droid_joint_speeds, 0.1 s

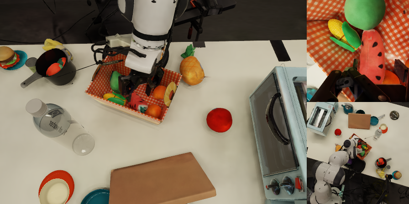R joints -17 29 -14 -131 -28 175 -7, 499 -303 63, 15 -29 -95, -10 95 -30, 67. Camera 806 -366 631, -42 16 -89, 38 92 -2

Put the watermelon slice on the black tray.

[-0.01, 0.06, 0.00, 0.04, 0.00, 0.02, 0.00, 0.22]
